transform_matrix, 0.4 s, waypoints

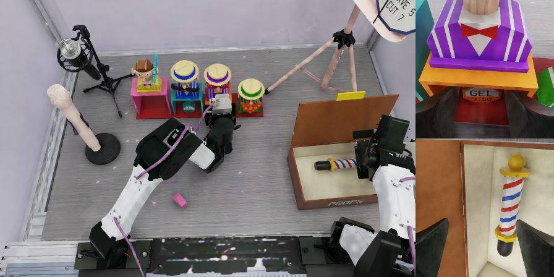R 252 -392 109, 52 -35 -78, -85 -11 -52, 77. L 476 1 29, 100 4 -5, 5 -100 3, 50. Camera -167 13 957, 49 3 -87, -2 -100 -4
right matrix: -0.101 -0.845 0.525 0.252 -0.931 -0.105 -0.349 -0.392 0.350 -0.524 -0.776 0.109; gripper: 0.077
left matrix: 0.049 0.045 0.998 0.476 0.032 -0.999 0.044 0.001 0.998 0.030 -0.051 0.029; gripper: 0.050

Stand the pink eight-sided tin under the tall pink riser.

right matrix: -0.100 -0.843 0.528 0.253 -0.930 -0.110 -0.351 -0.392 0.354 -0.526 -0.773 0.109; gripper: 0.078
left matrix: 0.043 0.042 0.998 0.434 0.042 -0.998 0.041 -0.010 0.998 0.040 -0.045 0.055
